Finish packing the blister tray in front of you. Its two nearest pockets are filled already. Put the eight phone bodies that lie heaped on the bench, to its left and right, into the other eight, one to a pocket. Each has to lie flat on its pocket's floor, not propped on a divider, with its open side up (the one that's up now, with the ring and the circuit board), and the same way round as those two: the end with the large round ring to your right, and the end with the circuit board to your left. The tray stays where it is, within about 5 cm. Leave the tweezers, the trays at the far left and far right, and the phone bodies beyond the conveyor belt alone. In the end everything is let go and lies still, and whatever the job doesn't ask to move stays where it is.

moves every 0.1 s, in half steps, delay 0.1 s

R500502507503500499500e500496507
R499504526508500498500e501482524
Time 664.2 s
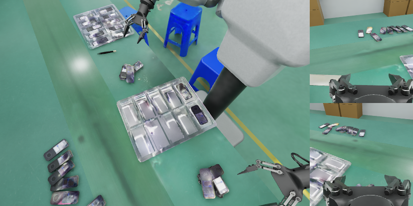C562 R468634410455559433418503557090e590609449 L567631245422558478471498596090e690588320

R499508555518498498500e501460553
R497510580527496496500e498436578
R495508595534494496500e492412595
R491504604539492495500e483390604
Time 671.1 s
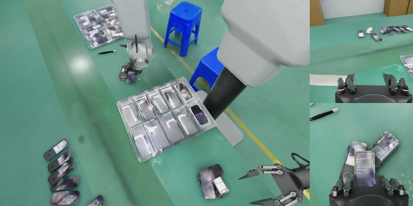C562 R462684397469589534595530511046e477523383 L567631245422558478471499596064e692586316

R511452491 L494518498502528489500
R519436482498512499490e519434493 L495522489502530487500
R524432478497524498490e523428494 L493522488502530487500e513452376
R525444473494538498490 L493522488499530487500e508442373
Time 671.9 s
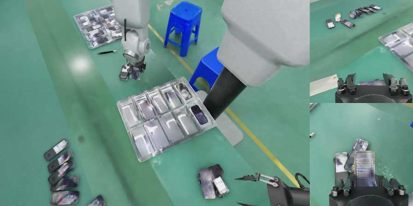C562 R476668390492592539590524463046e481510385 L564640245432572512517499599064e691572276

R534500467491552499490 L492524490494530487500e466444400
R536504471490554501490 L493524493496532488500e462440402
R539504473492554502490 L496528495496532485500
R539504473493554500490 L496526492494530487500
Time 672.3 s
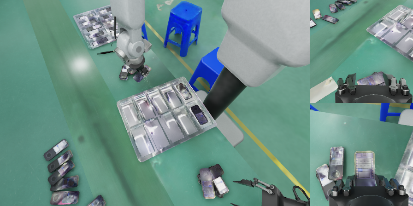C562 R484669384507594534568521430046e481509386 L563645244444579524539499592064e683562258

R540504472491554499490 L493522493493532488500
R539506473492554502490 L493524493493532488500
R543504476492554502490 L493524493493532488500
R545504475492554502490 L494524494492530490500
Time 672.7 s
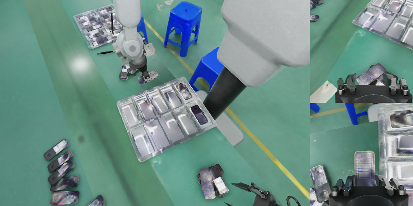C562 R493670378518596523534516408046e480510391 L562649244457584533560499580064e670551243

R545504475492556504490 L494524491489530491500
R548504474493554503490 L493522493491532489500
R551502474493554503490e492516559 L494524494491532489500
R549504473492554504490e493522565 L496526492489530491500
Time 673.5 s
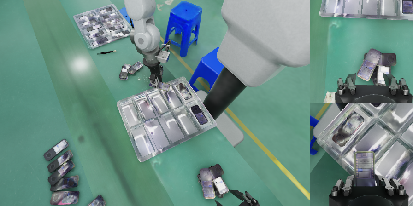C562 R508673367516599499454507411046e477519410 L560658241484594532590500545064e637530226

R557510473495554504490e492560548 L489524498489532495500
R556516477498554503490 L488522499489532498500
R554520476498554503490 L489524498489530498500
R553524478498554503490 L488524499488532499500
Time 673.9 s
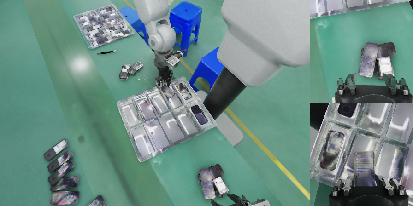C562 R516676362508599492423501436046e476531416 L559662239494596526597500523064e625527224

R554530481501554503490e493586496 L487522501488532499500
R540520491500532500490e493546481 L491514506494518498500
R524506497 L494506508
R507498497 L496502507
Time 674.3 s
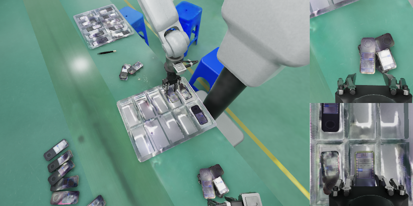C562 R522680360504599491410499457046e475542417 L558665239499598520600500509064e618527224

R504498498 L496502507
R504498498 L496502507
R504498498 L497502505
hold
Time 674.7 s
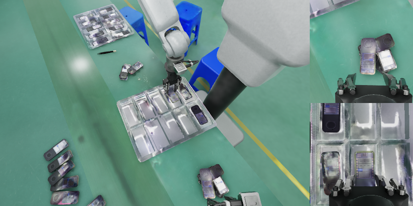C562 R522680360504599491410500457046e475542417 L557665239498598521600500508064e617527224

hold
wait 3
R502510501 L497512519499500494500
R505520503 L492524540498502489500
R502524504500502500490e493498457 L491536554498504484500
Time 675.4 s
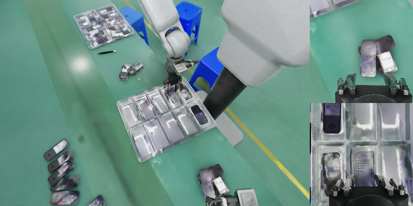C562 R523681360504599490410500457046e474543415 L556668243502598520600496508064e611528224

R501524503e492490444 L492542555499504483500
R492520504 L500546536498504484500
R493516503 L502546518497504486500
R496514502e497488455 L507538504498502492500
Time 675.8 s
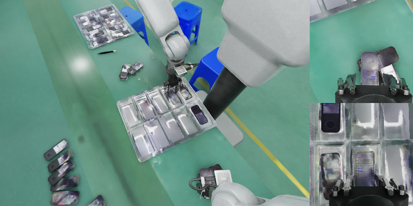C562 R523685360504599490409500458046e473542408 L555677252513597519599485506064e598532225

R498512503e496482442 L504528498
R491510503 L503522495
R493510500 L502518497
R494508501e500494471 L499508497
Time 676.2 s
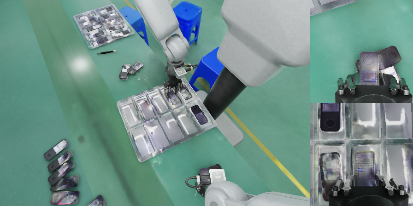C562 R524687360505599490409500458046e473541402 L556681252514597519599484506064e594536226

R497504501e501492474
R492502502
R493500500
R494500501
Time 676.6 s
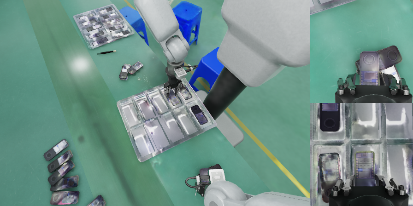C562 R524688360505599490409500458046e473540399 L556682251514597519599484506064e594536226

R494500501
R496500502
hold
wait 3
R500500500500500500514 L502504501500500500473
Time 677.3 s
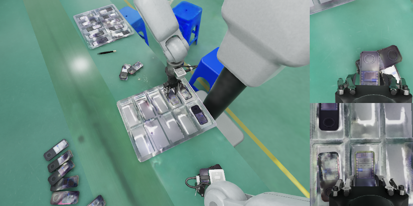C562 R523688360504599490409500458046e473540399 L556682251514597519599484505064e594536226

R500500500500500500508 L503506499500500500473
R500500500500500500505e502492479 L503504499500500500482
Re502492479 L502502501500498500492
L502502501500498500492
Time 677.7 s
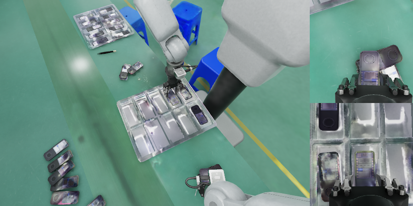C562 R523688360504599490409500458054e473539398 L556682251514597519599485505047e594536226

L502502501500500500492
R501476498 L500486500
R500450500500496500500 L499472502
R483432508498472499500e513400487 L493452510499496502490
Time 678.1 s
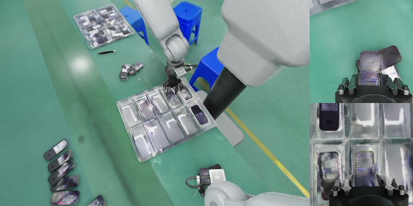C562 R523683360504599490410500456054e474533397 L556680251514597519599485505047e595535226

R464430514498452499500e523372479 L489444519
R433442525499446502500 L486452550501492503490
R423454528497446501500 L481464572501488506490
R411470537499446502500 L485482588504490505490
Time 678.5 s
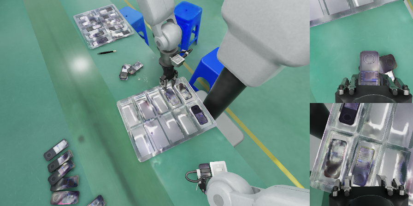C562 R516672364512599491433501426054e478514395 L553671260511598519598487512047e597531226

R410478538501446503500 L483494590501490506490
R408482540501446503500 L487502592501490506490
R411482539502446501500e513470521 L489504596504490505490
R410484538502446501500e507482536 L488506593502490504490
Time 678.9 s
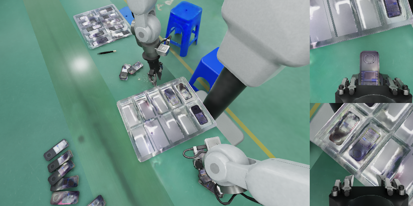C562 R500668372515599496470501405054e482503395 L549671277505598520597491521047e594535226

R414484532498448499500 L488506593502490504490
R416484536498448499500 L488506593502490504490
R414484539500448500500e500500536 L488506593502490504490e447526518
R413486536503448499500e497508548 L488506593501490506490e440524522
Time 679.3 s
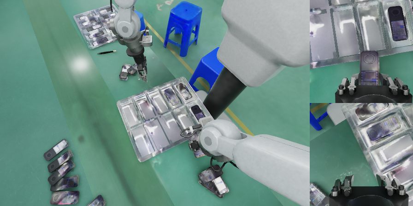C562 R486666378517598501505500400054e483502399 L546672292500598520596494528047e588541228

R417486531499450497500 L490508587499490504490
R418490529499448497500 L493512589501490503490
R421494536501448498500 L488512590501490503490e414512546
R423504536501446498500e487530520 L491518575499492504490e417508548
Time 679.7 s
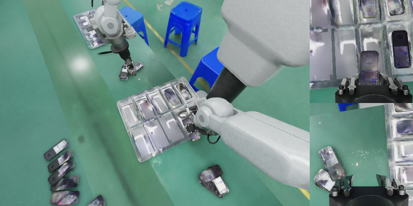C562 R469663385517598508544500410054e482504405 L543674310495598520593498537047e576547233

R426514535504448498500e484536509 L494524559499494504490
R442524529502458497500 L499528545499494502490
R456528523502464497500 L496528538500494500490e458518534
R479518517503482499500e493514471 L497516519e469500525
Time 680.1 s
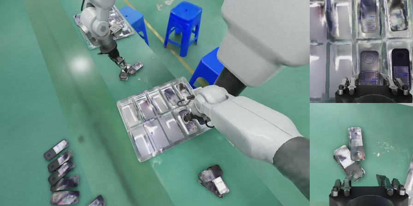C562 R454667391513598515576499435054e479510406 L541680324491598520590500543047e565551241

R497506508e499500473 L500506500
R504498505 L499500494
R505498503
R505500503
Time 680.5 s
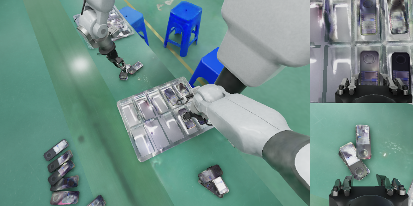C562 R453668391512598515577500436054e479512404 L541680324491598519591500543047e562552243

R505500503
R503500502
hold
hold
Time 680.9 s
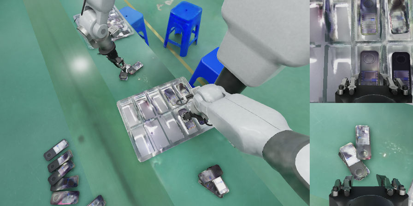C562 R454668392513598516577500436054e479511404 L541680324491598519590500543047e561551243

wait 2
R517508518501500506509 L500506500
R532514535504500512509 L501514498
R554520553506502516507 L503518499e474488521
R560524557506502521500 L503518502500498500490e464480529
R568526560504500519500 L498514496
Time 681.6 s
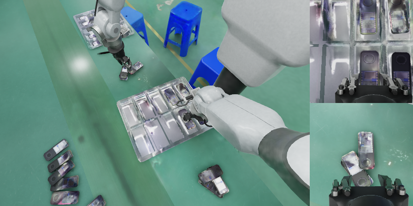C562 R460672401499598520576513436062e479511408 L541683324491598520590500543047e558550245

R568528557505500518500e501522568 L499512494
R548536544506502513500e494542566 L501510498e473482526
R535546523501504510500 L502510501e467478531
R512540511500502507500 L499508494
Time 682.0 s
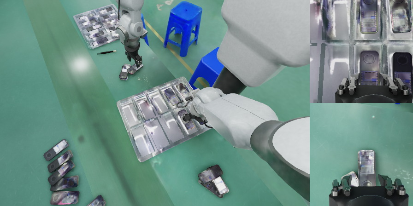C562 R468679410487596523573525436062e479515416 L541685324491598520590500544047e554548249

R507532507 L499508494
R494524501e498530525 L500508500
R493520500e499528531 L501510503e486498514
R498512499 L501506503e487496513
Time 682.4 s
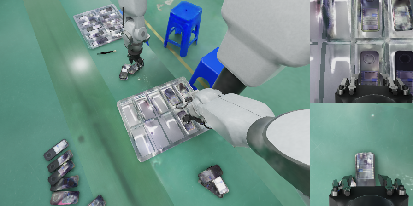C562 R469684411487596523573525436062e477521418 L541687324491598519590500544047e552547251

R497504501
R496500499
R496500499
hold
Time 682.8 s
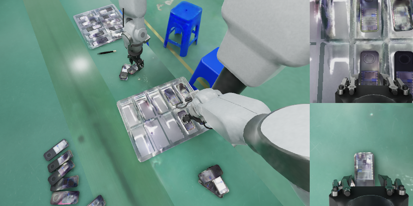C562 R469685411487596523573525436062e477522420 L541687324491598519590500544047e551546252

hold
R496502499500500500475 L501500498500500500514
R497504501500500500475 L501500498500500500508
R497504501500500500481 L500500500500500500506
R500502500500500500492e501504510
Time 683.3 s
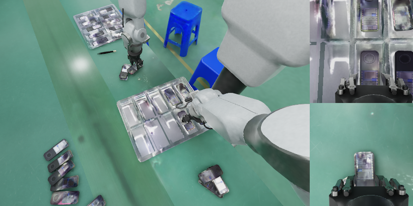C562 R469685411487596523573525436046e477523420 L541687324491598519590500544055e551546252

R500502500500500500492e501504510
R500502500500500500492
R506476499 L500482500
R509452497 L500462500
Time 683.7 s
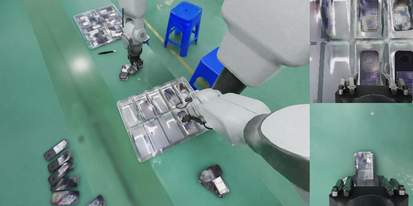C562 R469684411487596524573526437046e478521422 L541686323491598519590500544055e552543252

R519440479497520498490 L502442489500516500500
R526440464496540495490e523470544 L506434480500534500500
R529456445495550497490e514490533 L507442454500542500500
R531474432493554496490 L512452438500544500500
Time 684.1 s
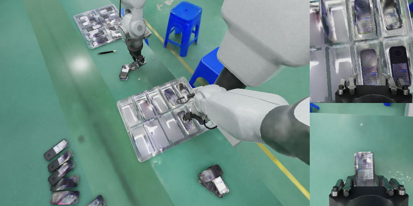C562 R475673406496597525556523420046e481517426 L542674319495598521597500524055e553531251

R534490431492554494490 L512466421497544501500
R530498433493554496490 L513474420498544499500e541450474
R533504436493554496490 L512482417498544499500e547468466
R532508435493552496490 L508484419499540502500
